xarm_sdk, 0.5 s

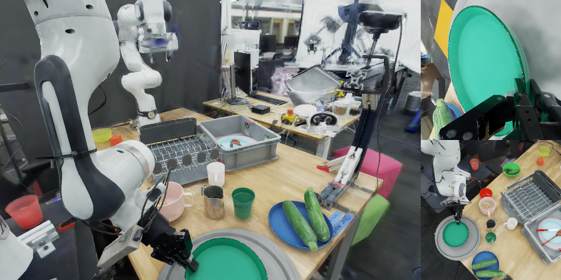R 364 -225 61, 40 -55 -73, -46 57 -68, 11. Camera 241 -523 534, 50 75 -43, 82 -58 -5
arm.set_servo_cartesian([364.5, -224.7, 60.6, -137.3, -1.5, -142.6])
arm.set_gripper_position(101)

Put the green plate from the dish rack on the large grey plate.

arm.set_servo_cartesian([369.3, -228.8, 28.9, -135.5, -1.4, -142.7])
arm.set_gripper_position(0)
